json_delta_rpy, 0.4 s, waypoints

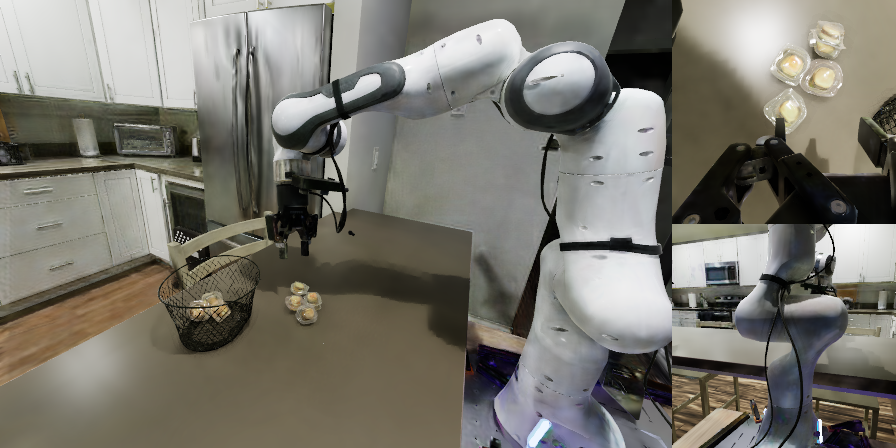R 559 62 112, -22 24 -95, 28 94 17, 62. Camera 223 559 408, 40 -85 -34, -89 -44 7

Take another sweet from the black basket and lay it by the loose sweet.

{"arm": {"position": {"x": 66.2, "y": 129.9, "z": 25.9}, "rotation": {"roll": -8.6, "pitch": -5.2, "yaw": 31.3}}}
